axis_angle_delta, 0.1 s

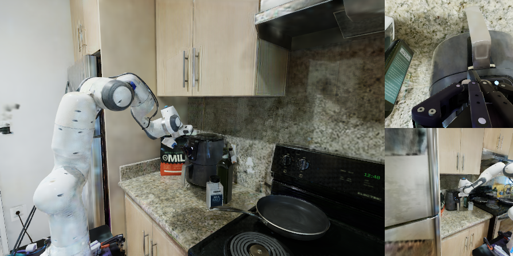R 648 181 209, 42 -7 -91, 14 99 -1, 0. Camera -32 -728 569, 60 78 -15, 79 -61 1

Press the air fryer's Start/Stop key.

position: 1.2 0.2 -0.2; rotation: 0.68 0.73 0.05 0.5
